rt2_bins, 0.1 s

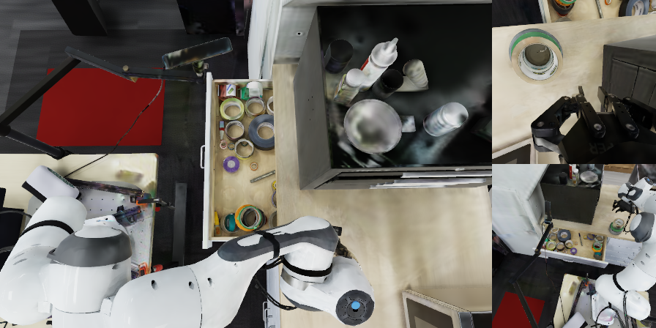R 728 7 211, 15 33 -93, 12 93 34, 28. Camera 481 37 1091, 0 22 -97, 100 -1 0

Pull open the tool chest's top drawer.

0 135 132 134 142 123 123 170
